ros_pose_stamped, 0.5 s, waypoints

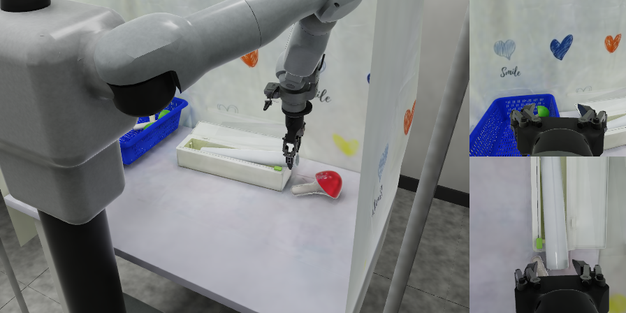R 547 -269 99, 16 1 -99, 98 15 16, 71. L 418 217 221, 96 -14 -25, -15 -99 0, 89. Camera -493 -652 840, 73 40 -56, 48 -88 0
right_pose: {position: {x: 0.5471, y: -0.2693, z: 0.0990}, orientation: {x: 0.651, y: 0.755, z: 0.057, w: 0.056}}
right_gripper: {position: 0.0715}
left_pose: {position: {x: 0.4185, y: 0.2169, z: 0.2213}, orientation: {x: 0.789, y: -0.059, z: 0.610, w: 0.045}}
left_gripper: {position: 0.0894}

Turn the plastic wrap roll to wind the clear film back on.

right_pose: {position: {x: 0.5387, y: -0.2700, z: 0.0902}, orientation: {x: 0.595, y: 0.747, z: 0.222, w: 0.198}}
right_gripper: {position: 0.0723}
